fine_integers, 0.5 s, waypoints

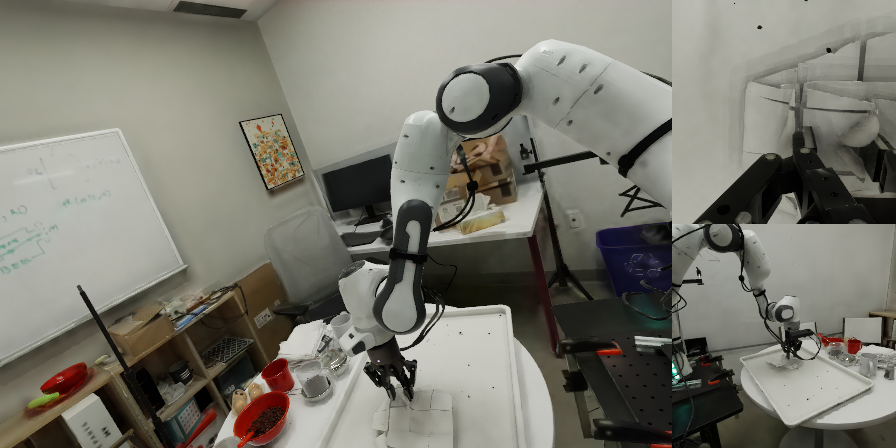R 568 -63 58, -3 3 -100, -100 9 3, 37. Camera 301 557 653, 39 -90 -21, -89 -31 -34
56841,-6316,5808,21141,-23230,-599,3669

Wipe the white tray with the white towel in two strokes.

56858,-1696,5058,20973,-23379,-1,41
